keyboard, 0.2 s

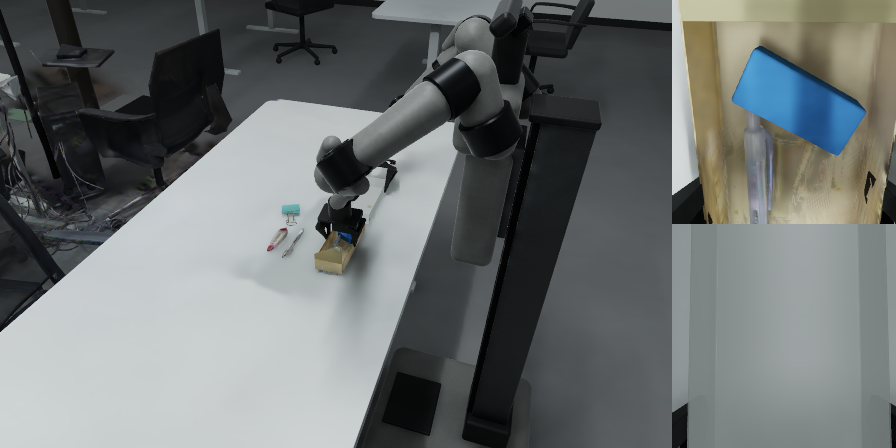R 110 850 1381, -17 87 -47, -94 0 33, 75. L 11 840 1101, 5 99 13, 95 0 -32, 70. Camera 870, 0 58 81, 100 0 0

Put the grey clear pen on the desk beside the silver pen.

R> x7 L> f6 w2 k2 x5
